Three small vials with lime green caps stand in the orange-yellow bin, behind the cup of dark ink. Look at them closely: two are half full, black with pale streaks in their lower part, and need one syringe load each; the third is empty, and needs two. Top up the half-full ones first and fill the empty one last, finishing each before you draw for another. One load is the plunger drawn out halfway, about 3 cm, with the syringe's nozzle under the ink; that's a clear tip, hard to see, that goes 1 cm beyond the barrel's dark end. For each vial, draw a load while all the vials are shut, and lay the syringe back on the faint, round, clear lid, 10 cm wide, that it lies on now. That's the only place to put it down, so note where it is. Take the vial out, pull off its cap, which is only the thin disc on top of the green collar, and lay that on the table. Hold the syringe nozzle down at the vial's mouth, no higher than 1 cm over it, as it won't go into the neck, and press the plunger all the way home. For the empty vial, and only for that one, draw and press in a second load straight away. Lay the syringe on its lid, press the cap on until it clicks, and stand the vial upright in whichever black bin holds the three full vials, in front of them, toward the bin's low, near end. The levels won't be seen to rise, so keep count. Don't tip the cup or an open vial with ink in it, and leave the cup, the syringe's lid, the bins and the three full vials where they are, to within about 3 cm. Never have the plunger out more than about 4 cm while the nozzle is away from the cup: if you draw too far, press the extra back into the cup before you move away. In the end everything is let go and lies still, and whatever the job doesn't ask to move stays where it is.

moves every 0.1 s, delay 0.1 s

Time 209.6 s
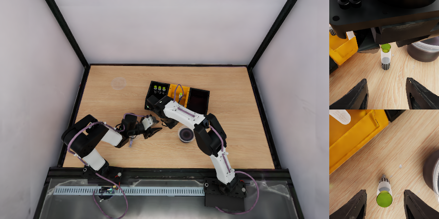C560 R512727360527594522563500423041 L495723353587536533536500407039

R498498500
R498498500
R498498501
R497489502502500503500
R496481503504500505500
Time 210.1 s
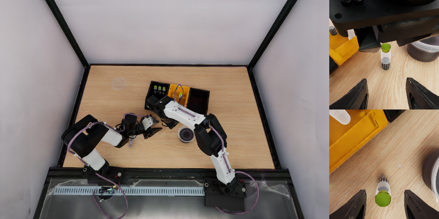C560 R512727360527594522564500423041 L495723353587536533536500407039

R496482503501503508500
R496487502498506511500
R496496500493509514500
R497501500490513516500
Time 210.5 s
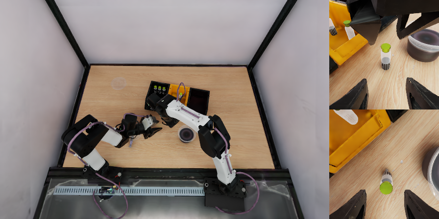C560 R511722360519596522563505422041 L495723353587536533536500407039

R497500501489516519500
R495497500488517522500
R493495499488518523500
R491494498488518524500
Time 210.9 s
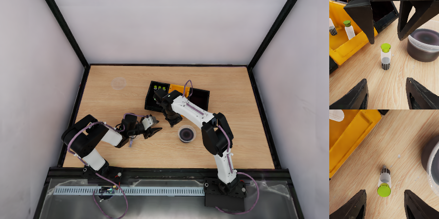C560 R512723360508599510552505415041 L495723353587536533536500407039

R491497498487518524500 L504504502501500499500
R490500497486518524500 L508508503501500497500
R491505497488516521500 L512512505502500495500
R490508498491513517500 L515514506502499494500
